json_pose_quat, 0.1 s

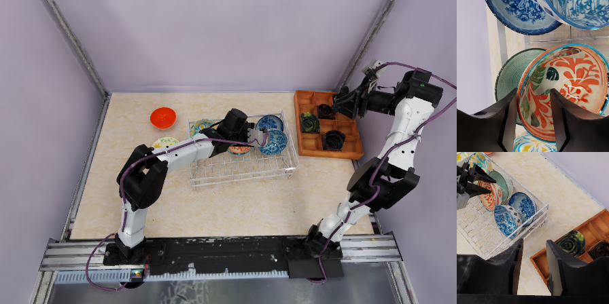R 383 -364 338, 59 74 -32, 78 -63 -2, 30. L 419 -72 134, 58 -53 -62, -75 -4 -66, 35. Camera -137 7 924, 51 -3 -86, -3 -100 2
{"right": {"position": [0.383, -0.364, 0.338], "rotation": [0.259, -0.735, -0.344, -0.523], "gripper": 0.030}, "left": {"position": [0.419, -0.072, 0.134], "rotation": [0.057, -0.575, 0.692, -0.433], "gripper": 0.035}}

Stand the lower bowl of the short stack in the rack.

{"left": {"position": [0.415, -0.071, 0.156], "rotation": [0.066, -0.576, 0.680, -0.448]}}
